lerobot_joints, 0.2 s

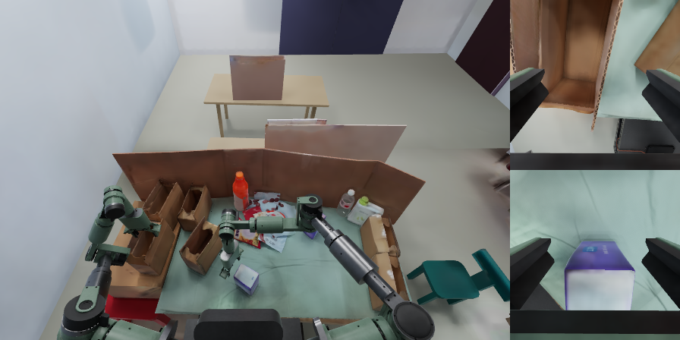R joints -5 104 10 -61 80 86 29, 321 77 125, 0 1 -100, 86 -51 -1, 74. L joints 35 62 -79 -110 -72 142 -67, 414 457 270, 1 0 -100, 4 -100 1, 75. Camera -77 -31 1254, 67 0 -75, -1 -100 -1
{"right_j1.pos": -5.2, "right_j2.pos": 104.5, "right_j3.pos": 9.9, "right_j4.pos": -60.9, "right_j5.pos": 80.4, "right_j6.pos": 86.1, "right_j7.pos": 29.0, "right_grip.pos": 99, "left_j1.pos": 34.6, "left_j2.pos": 62.4, "left_j3.pos": -78.8, "left_j4.pos": -110.0, "left_j5.pos": -71.8, "left_j6.pos": 142.0, "left_j7.pos": -66.8, "left_grip.pos": 100}

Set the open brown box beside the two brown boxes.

{"right_j1.pos": -5.2, "right_j2.pos": 104.6, "right_j3.pos": 9.9, "right_j4.pos": -60.6, "right_j5.pos": 80.4, "right_j6.pos": 86.1, "right_j7.pos": 29.4, "right_grip.pos": 99, "left_j1.pos": 34.5, "left_j2.pos": 62.6, "left_j3.pos": -78.7, "left_j4.pos": -110.3, "left_j5.pos": -71.9, "left_j6.pos": 142.1, "left_j7.pos": -67.4, "left_grip.pos": 100}
